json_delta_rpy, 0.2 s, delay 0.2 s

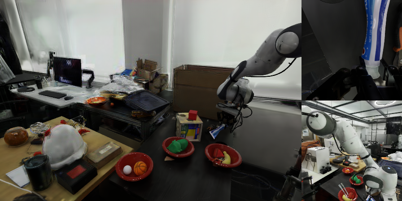R 585 -374 54, 15 6 -99, 99 1 15, 27. Camera 247 611 586, 69 -63 -35, -67 -74 0

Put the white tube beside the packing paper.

{"arm": {"position": {"x": 0.0, "y": -0.4, "z": -3.2}, "rotation": {"roll": 0.3, "pitch": 0.0, "yaw": 0.1}, "grip": 0.00}}
